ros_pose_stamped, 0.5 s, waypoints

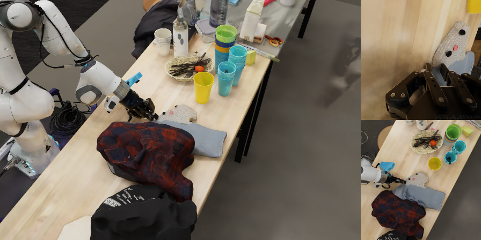R 379 286 22, 68 13 -72, 71 15 69, 28. Camera 821 -487 1118, -24 57 -78, 93 38 0
pose: {position: {x: 0.3792, y: 0.2861, z: 0.0225}, orientation: {x: 0.587, y: 0.719, z: 0.286, w: 0.237}}
gripper: {position: 0.0282}

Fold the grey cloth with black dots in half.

pose: {position: {x: 0.3919, y: 0.2898, z: 0.0230}, orientation: {x: 0.587, y: 0.717, z: 0.290, w: 0.237}}
gripper: {position: 0.0000}
